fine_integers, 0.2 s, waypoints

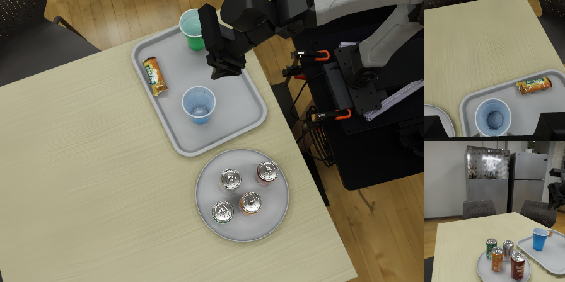R 393 -53 284, 74 -2 -67, -7 -100 -5, 33. Camera 490 322 1104, -6 -25 -97, -97 25 -1
39259,-5301,28362,-28550,1251,-12679,3312

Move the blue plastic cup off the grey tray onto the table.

40553,-7477,20950,-29106,1692,-10366,3389
